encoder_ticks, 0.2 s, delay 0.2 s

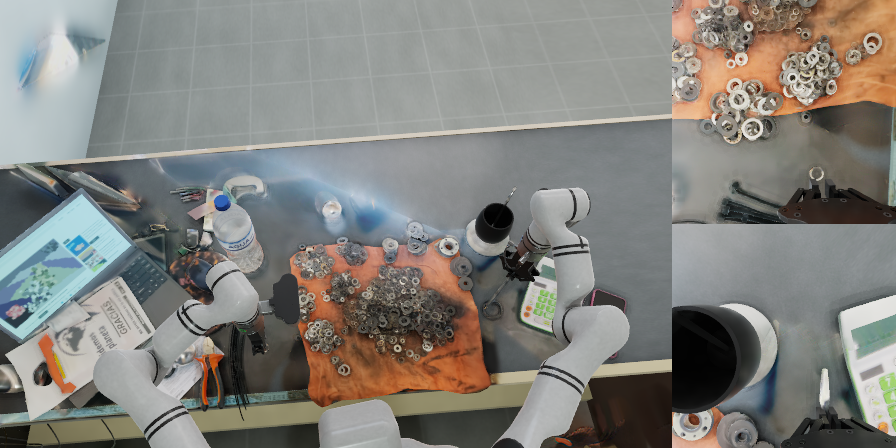R joints 61 62 -101 -39 -111 -108 227, 401 -400 48, 0 -1 -100, -76 -65 0, 6. L joints -69 -68 112 90 88 110 -149, 318 189 47, 0 0 -100, -100 0 0, 12. Camera 9 32 1128, 47 -3 -88, -12 -99 -2
2741,2757,895,1610,781,824,4635,6,1268,1271,3319,3072,3055,3295,350,12

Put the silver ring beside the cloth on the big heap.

2741,2756,896,1610,781,824,4635,0,1278,1266,3323,3081,3063,3286,347,24
